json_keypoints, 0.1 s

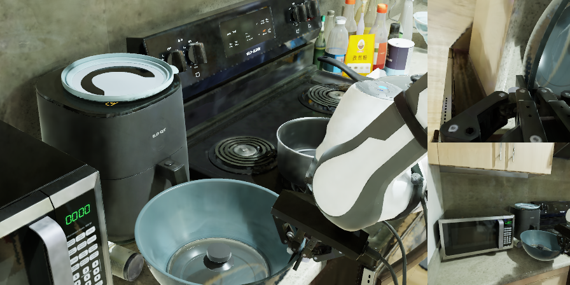R 488 -107 51, 27 2 -96, 96 9 27, 6. Camera 242 533 648, 47 -74 -48, -84 -54 0
{"arm": {"points": [455.3, -109.2, 166.7, 475.2, -107.8, 47.7, 500.0, -105.5, 54.7]}}

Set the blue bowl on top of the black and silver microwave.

{"arm": {"points": [447.1, -110.7, 199.4, 470.0, -109.1, 81.2, 489.4, -107.2, 86.7]}}
